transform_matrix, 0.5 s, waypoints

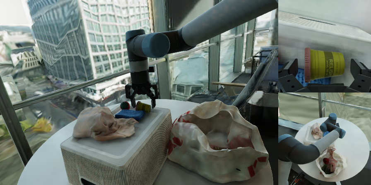R 716 75 185, -1 1 -100, -80 -60 0, 77. Camera 170 422 471, 81 -49 -33, -55 -82 -12
matrix: 0.602 -0.798 -0.006 0.716 -0.798 -0.602 0.008 0.075 -0.010 -0.001 -1.000 0.185; gripper: 0.077

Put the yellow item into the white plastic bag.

matrix: 0.602 -0.799 -0.007 0.715 -0.799 -0.602 0.008 0.074 -0.010 0.001 -1.000 0.184; gripper: 0.037
